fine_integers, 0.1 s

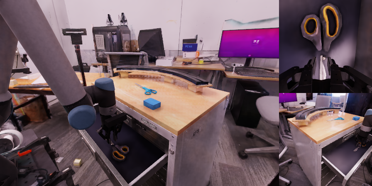R 411 25 -172, -1 0 -100, -100 -2 1, 24. Camera 188 -482 294, 58 72 -39, 77 -64 -3
41078,2471,-17240,22357,-22004,-79,2413

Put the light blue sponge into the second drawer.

41244,1370,-11561,22371,-22014,-33,2399
